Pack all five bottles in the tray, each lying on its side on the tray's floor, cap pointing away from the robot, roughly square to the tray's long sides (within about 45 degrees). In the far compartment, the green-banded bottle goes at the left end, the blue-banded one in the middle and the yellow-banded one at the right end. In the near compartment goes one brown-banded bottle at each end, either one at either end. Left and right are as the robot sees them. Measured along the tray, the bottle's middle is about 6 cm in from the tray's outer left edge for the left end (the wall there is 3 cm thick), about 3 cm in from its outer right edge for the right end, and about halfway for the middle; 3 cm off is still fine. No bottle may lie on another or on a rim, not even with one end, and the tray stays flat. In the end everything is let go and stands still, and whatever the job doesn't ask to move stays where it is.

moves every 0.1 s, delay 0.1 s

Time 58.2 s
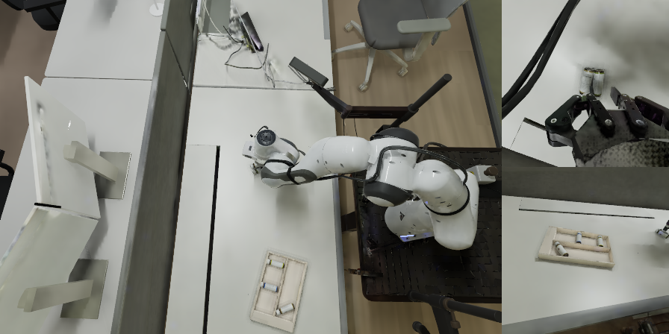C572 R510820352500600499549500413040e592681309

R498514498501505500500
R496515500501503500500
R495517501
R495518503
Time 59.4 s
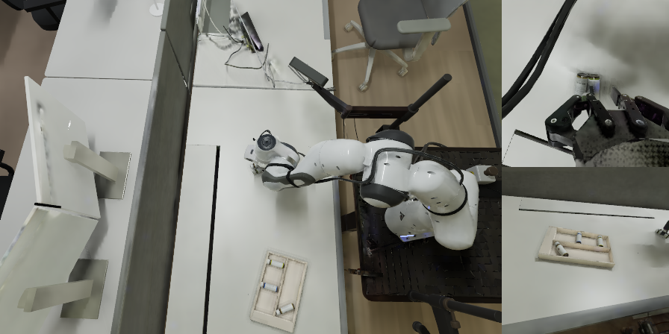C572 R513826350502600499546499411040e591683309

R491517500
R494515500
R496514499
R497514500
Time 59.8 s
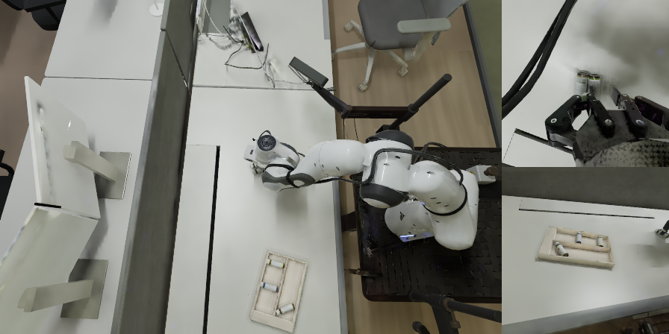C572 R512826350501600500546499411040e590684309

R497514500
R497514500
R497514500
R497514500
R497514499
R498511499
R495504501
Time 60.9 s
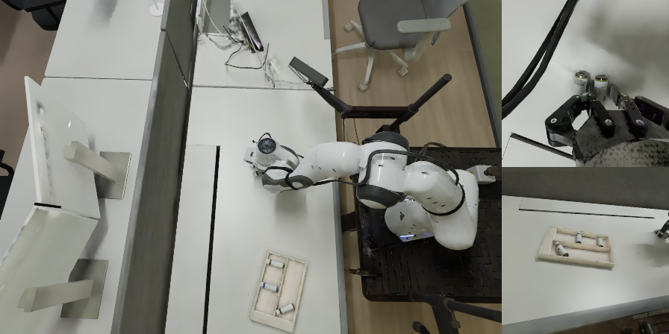C572 R511831349500600501545501411040e589687309

R502498500
R503499500
R504499500
R503499500
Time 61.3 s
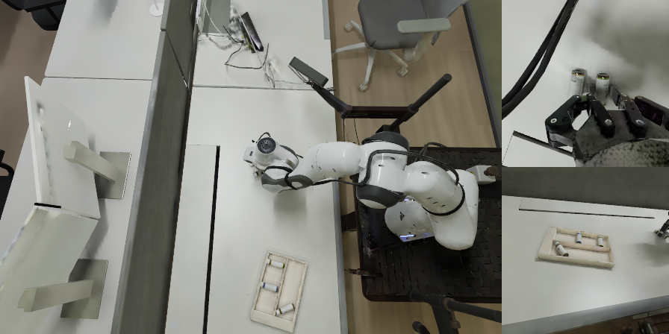C572 R511830350500600500545500411040e589687309

R502499501
R501498500
hold
hold
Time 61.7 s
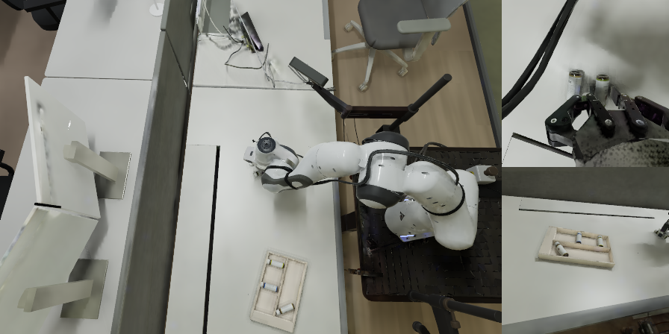C572 R511830350500600500545500411040e589687309

hold
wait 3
R501499500500500500461
R501499500500500500461
R501499500500500500463
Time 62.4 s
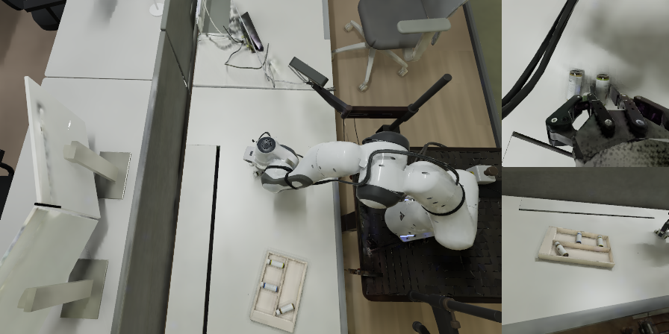C572 R511830350500600500545500411030e589686309

R501500500500500500477
R501499500500500500477
R501499500500500500478
R502492499
R503485499
R505467496
R508451493
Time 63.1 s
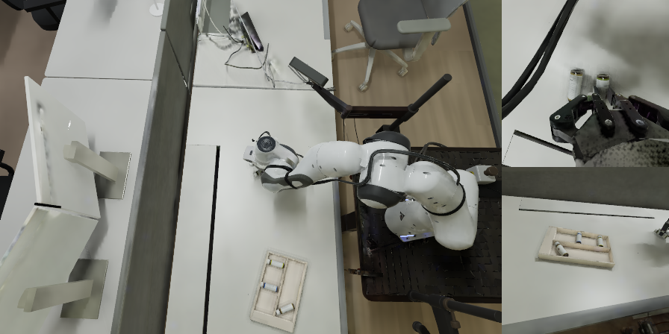C572 R511828350500600500545500411023e590685308

R511447469500503500490
R513448446500505500490
R514465422500508500490
R514481409501510499490
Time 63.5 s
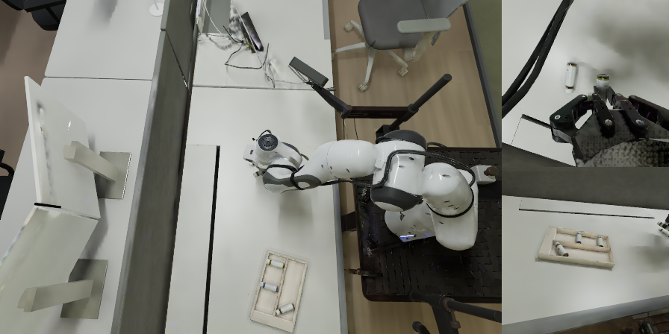C572 R511814342499600499544499410023e595675304

R514494406501512499490
R511501410502514500490
R509503415503515501490
R506501418503516502490
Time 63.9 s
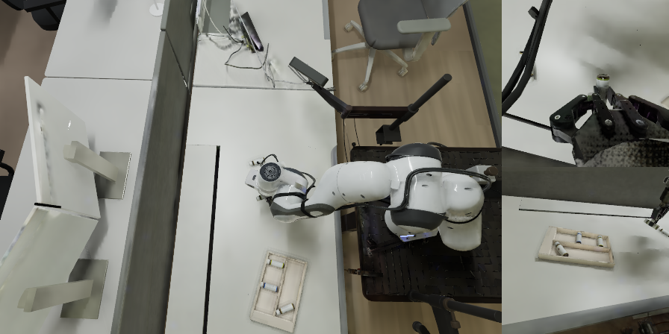C572 R515811312502600498536497407023e598667291

R505499418502517502490
R504497417502517503490
R503497417502518503490
R502497417502518503490
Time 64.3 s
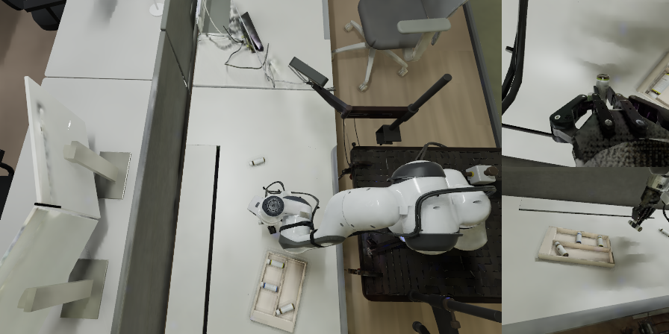C572 R517812285502600499522498402023e600666278

R502498416501518502490
R501498416501518502490
R499498417501517502490
R497498416501517502490
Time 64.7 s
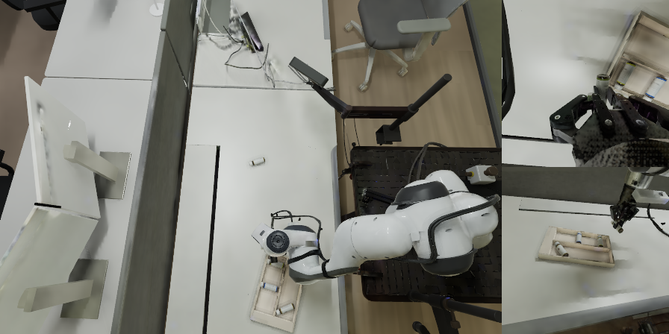C572 R519811258502600499507499400023e604665267

R495500415501517502490
R494503414502517501490
R492507415502516501490
R490511416502515501490
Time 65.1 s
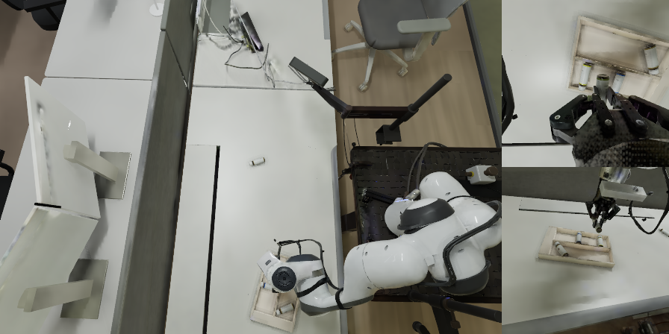C572 R522808231501600498492499400023e607667256

R483520426502514501490
R478527435502513501490
R473534455502512501490
R470537471502511502490
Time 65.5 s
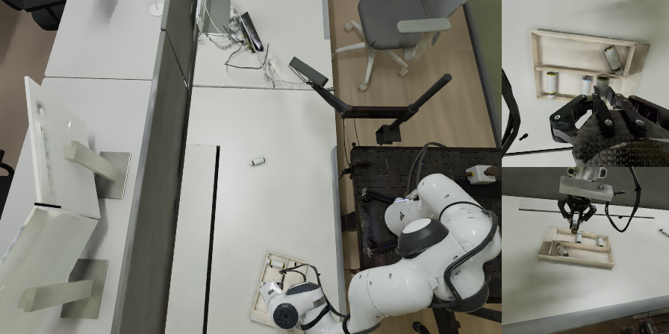C572 R522810208501600499481499402023e607673247

R472534485502508502490
R476528492501506501490
R482518494501504501490
R487511495501504501490
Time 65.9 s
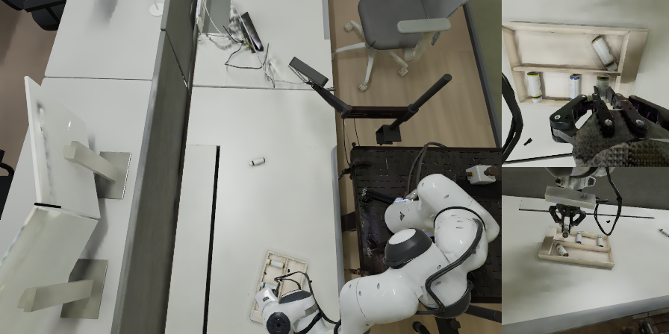C572 R517818203501600500476500403023e604682242

R490506496501504501490
R492505497500504501490
R493506498501503501490
R493506498501503501490
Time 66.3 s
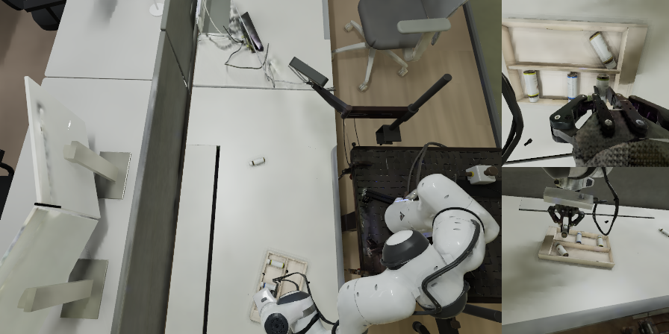C572 R515819203501600500475500403023e603684242

R493507498
R494506499
R496505500
R498502501
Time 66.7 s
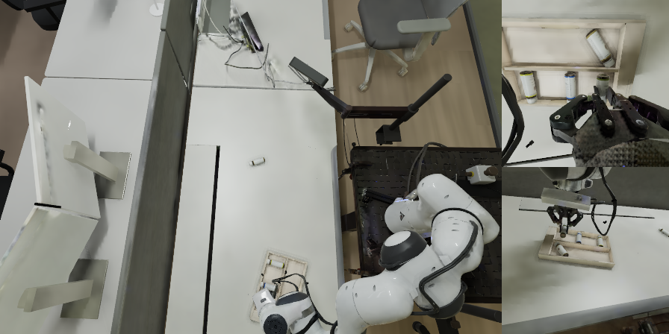C572 R514820202500600500472500404023e602685241

hold
R500498502
R500497502
R501498502
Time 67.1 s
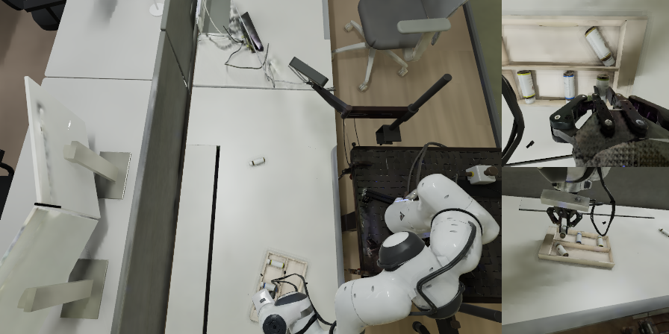C572 R513821202500600500472500404023e602686241

R501498502
R502498501
R502498500
R502498500
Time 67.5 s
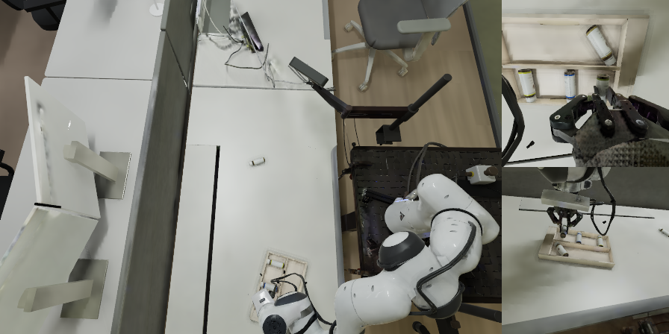C572 R513821202500600501473500404023e602686241

R502498500
R502498500
R502498500
R502498500
R502498500
R502499500
R502500501
R502501501
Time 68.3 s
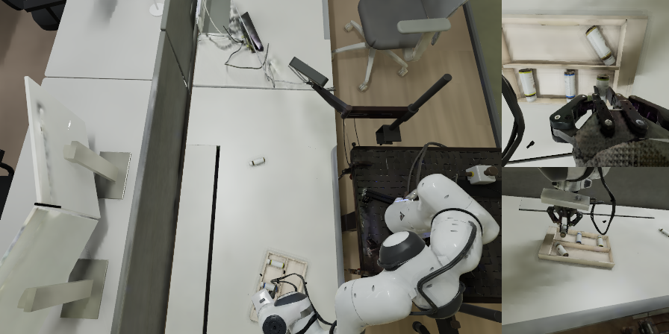C572 R513820202500600501473500404023e602686241

R502501501
hold
hold
hold
hold
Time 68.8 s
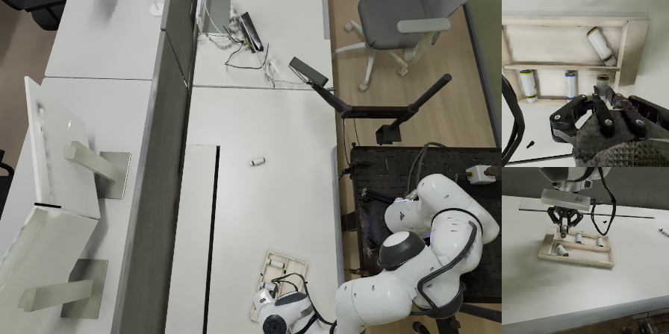C572 R514821202500600501473501404023e602686241

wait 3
R496511498
R492522496
R492527496
R490530496
R490526496
R491521496
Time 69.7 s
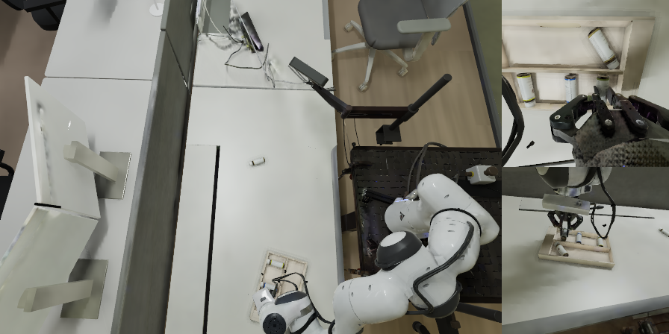C572 R515825203501600501473501404023e601688241

R492513496
R494508497
R493505497
R494505497
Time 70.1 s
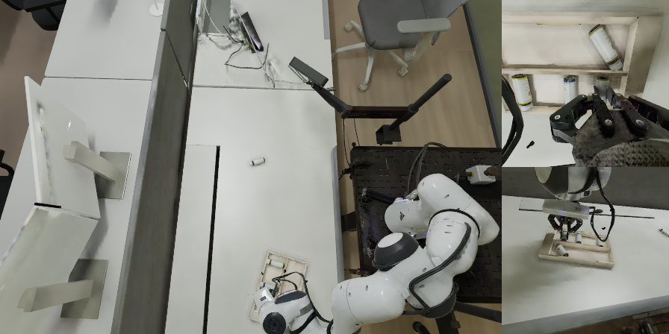C572 R515827203501600501473501404023e600690241

R494505497
R494505497
R494505497
R494505497
R494505497
R495506497
R496505498
R497504498
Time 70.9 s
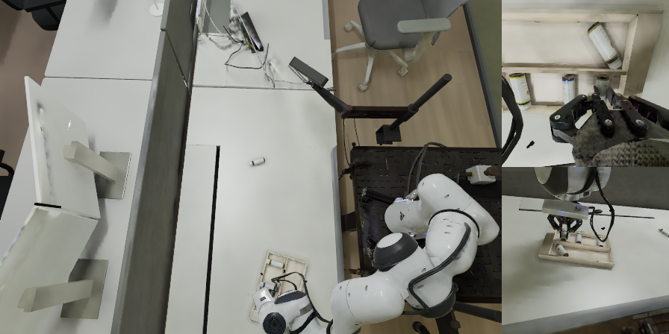C572 R514828202500600501473501404023e600690241

R498502499
hold
hold
hold
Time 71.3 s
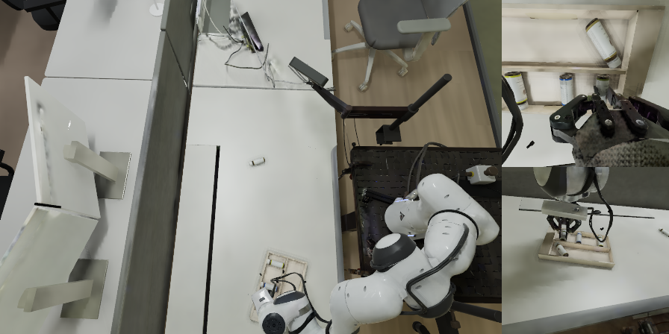C572 R513829202500600501473500404023e600691240

hold
R501500501500501499521
R501500501500501499521
R501500501500501499521
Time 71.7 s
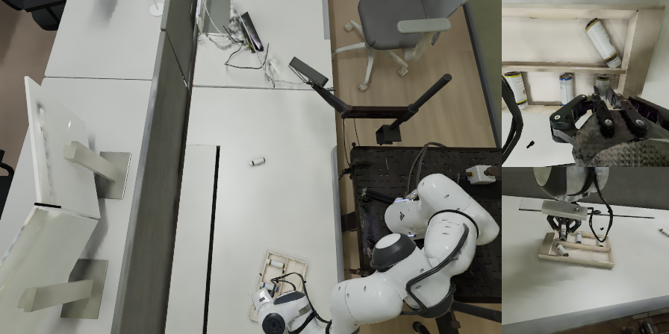C572 R513829202500600501473500404027e600691240

R501499500500501499512
R502491500
R503482500
R505463507
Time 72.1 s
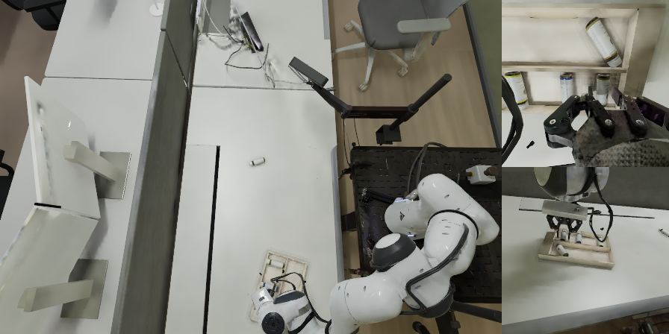C572 R513828202500600500472500404044e600691241

R508445514500499499500
R511444541500497499500
R514450568500495499500
R517467591500492498500
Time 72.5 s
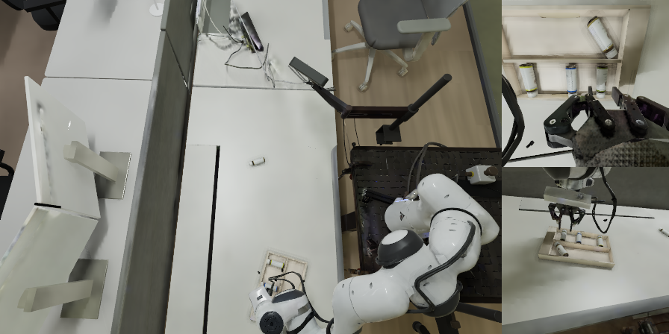C572 R510818206499600500472500404044e601685243

R518482602500490498500
R516490603500489499500
R515494599499488500500
R514494594499487500500
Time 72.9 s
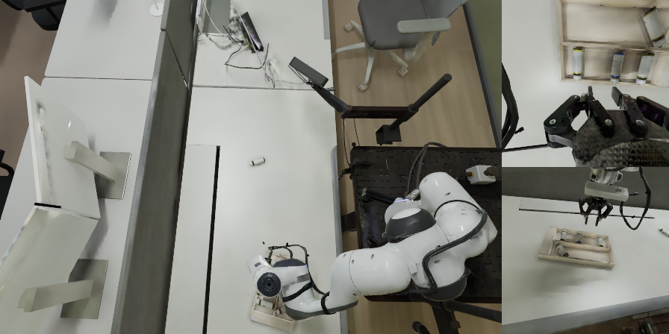C572 R510813236501600501477501403044e601675255

R513493590499486501500
R512491587499486501500
R511490586498485501500
R511490585498485501500
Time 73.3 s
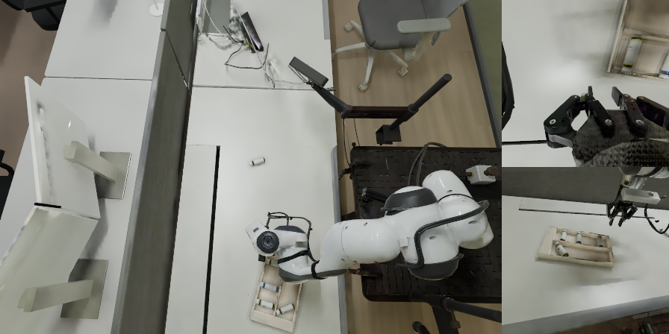C572 R510814267501600501487502401044e598671267

R510490586498485501500
R509491586499485501500
R508492585499485501500
R507492584499485501500
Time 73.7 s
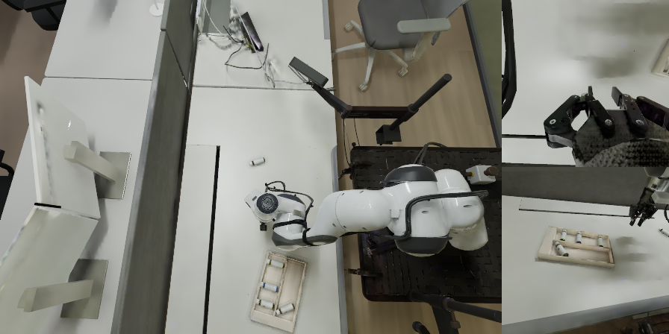C572 R511813296501600501498501400044e597670280

R504493583499484501500
R501493584500485501500
R499495585500485500500
R498498586500485499500
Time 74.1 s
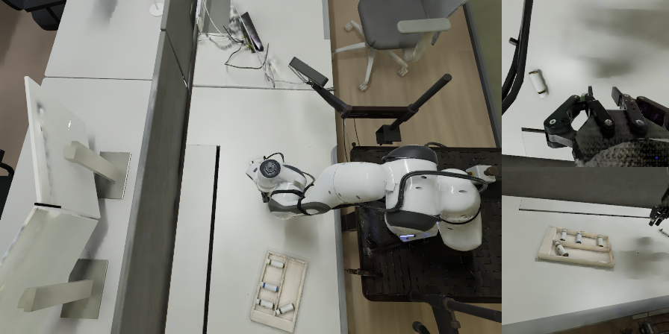C572 R512812325499600500509500400044e596670293

R496502586500485499500
R492509579500486499500
R488515571501487499500
R483522549501488499500
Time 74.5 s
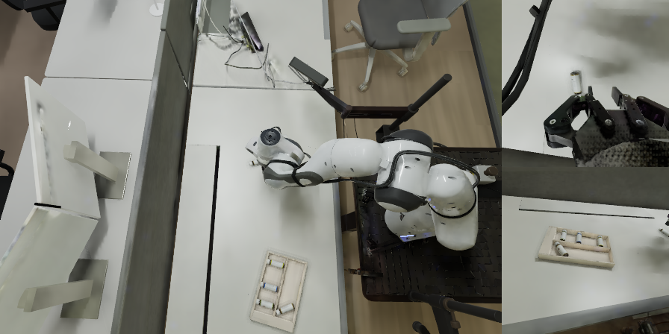C572 R512811352499600499519500402044e595675305

R480528531501489499500
R481526514501491498500
R484521505501493498500
R489512501501494499500
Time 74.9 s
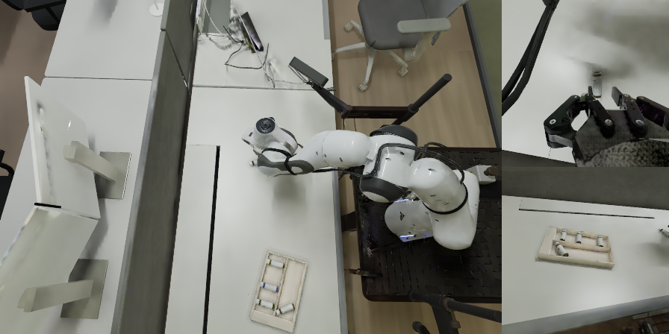C572 R508818363499600499524500403044e592684312

R494504501500495499500
R498498501500495499500
R500496500500495499500
R501496500500495499500
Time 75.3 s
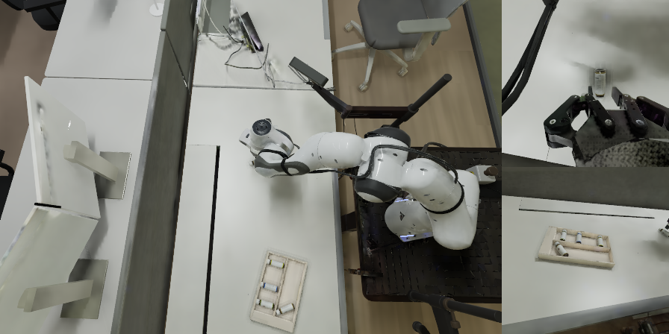C572 R505821363499600500525500403044e590688313

R502497499500495499500
R502498499500496499500
R502498499
R501497499
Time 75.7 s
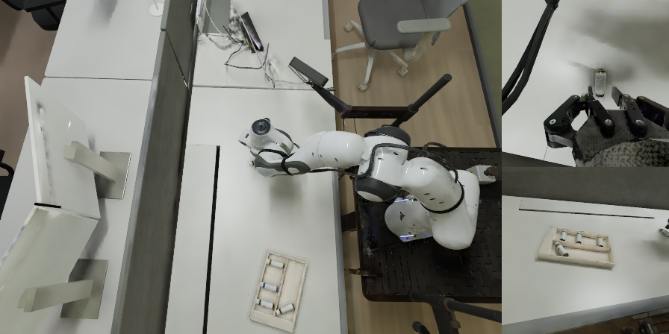C572 R505821363500600500528500404044e590688314

R501497499
R501497499
R501498499
R501498499
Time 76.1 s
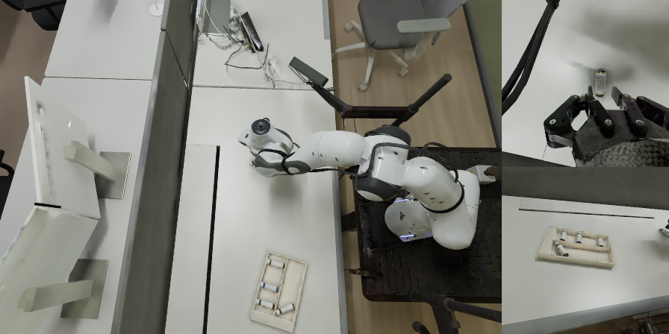C572 R505821363500600500529500404044e590688314

R502499499
hold
hold
R502500499
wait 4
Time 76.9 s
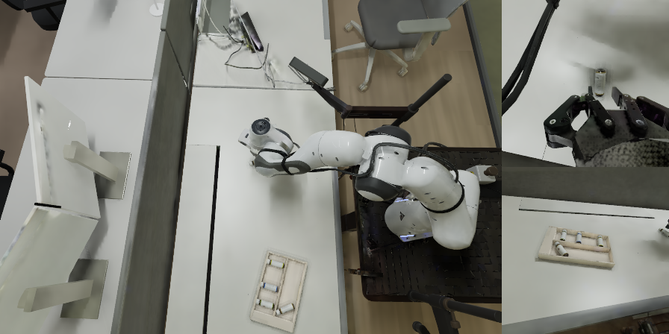C572 R506820363500600499529500404044e590687314

hold
hold
hold
hold
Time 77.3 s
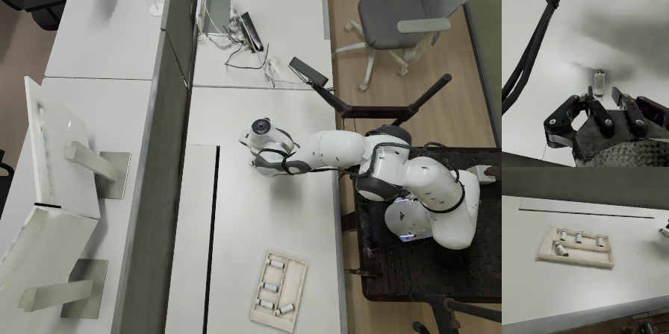C572 R506820363500600499529499404044e590687314

hold
R498513501
R497524502501499500500
R496530503
R495534504
R494530505
R493525506
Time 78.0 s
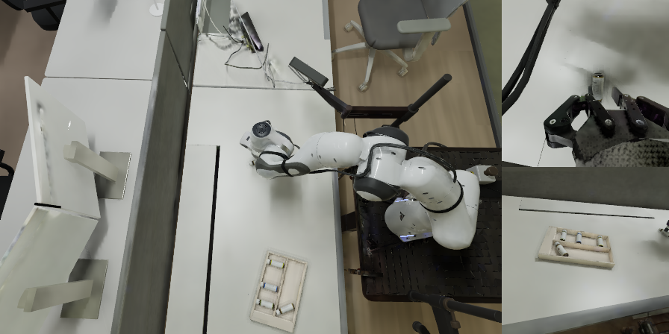C572 R508825362501600499530499405044e590689314

R492515506
R493508506
R492505506
R492504505
